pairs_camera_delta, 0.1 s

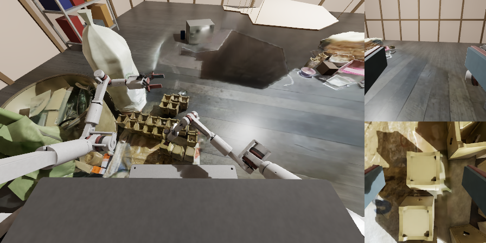R -118 128 872, -42 41 81, 26 -80 54, 77. L -106 -223 645, 99 -1 -11, -5 82 -57, 78. Base. Camera 1046, 0 -56 -83

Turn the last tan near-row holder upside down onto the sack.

done
